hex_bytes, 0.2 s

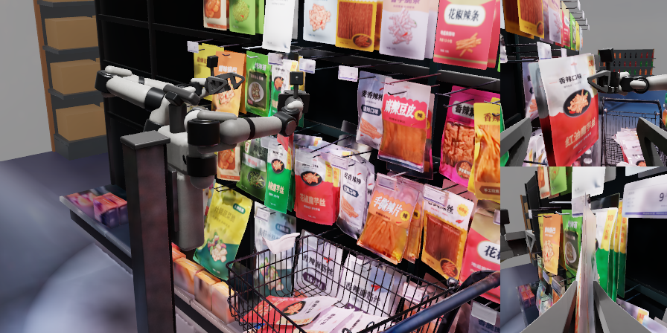R 130 424 1887, -11 -18 98, 99 4 12, 13. L -61 423 2082, 70 -29 -66, -68 1 -73, 89. Base. Camera 1768, 0 34 94, 100 0 0

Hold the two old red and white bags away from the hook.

7F07C781D8AC80B805FFF7FB80180E7F080A7F8031800800800
